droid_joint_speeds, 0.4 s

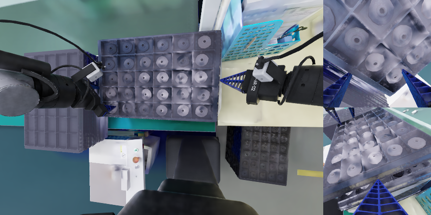R joints -28 -66 22 -108 -114 54 -139, 376 -108 241, 19 86 -48, 94 -30 -14, 0. L joints 82 123 86 -108 113 70 108, 332 313 242, 2 -19 -98, -73 -68 12, 103. Camera 295 -2 721, -1 20 -98, -1 -98 -20

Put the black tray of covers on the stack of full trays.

[0.08, 0.11, -0.10, 0.03, 0.10, 0.09, -0.01, 1.00, 0.03, 0.03, -0.02, 0.00, -0.02, -0.05, 0.01, 0.00]
